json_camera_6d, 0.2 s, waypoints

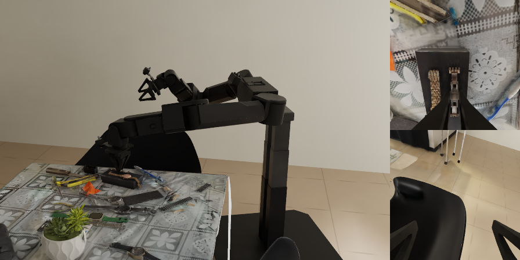R -264 -173 2279, -86 49 12, -14 -47 87, 99. L -295 149 1821, -5 93 37, 43 -31 85, 12. Base. Camera 819, 0 -94 -34
{"right": {"position": [-0.264, -0.173, 2.279], "rotation": [-0.488, -0.731, -0.477, -0.144, -0.472, 0.870], "gripper": 0.099}, "left": {"position": [-0.295, 0.149, 1.821], "rotation": [-0.903, -0.198, 0.382, 0.428, -0.313, 0.848], "gripper": 0.012}, "base": [0.000, 0.000, 0.000]}

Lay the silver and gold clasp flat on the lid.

{"right": {"position": [-0.265, -0.173, 2.279], "rotation": [-0.488, -0.731, -0.477, -0.144, -0.472, 0.870], "gripper": 0.099}, "left": {"position": [-0.294, 0.153, 1.821], "rotation": [-0.905, -0.193, 0.380, 0.423, -0.316, 0.849], "gripper": 0.006}, "base": [0.000, 0.000, 0.000]}
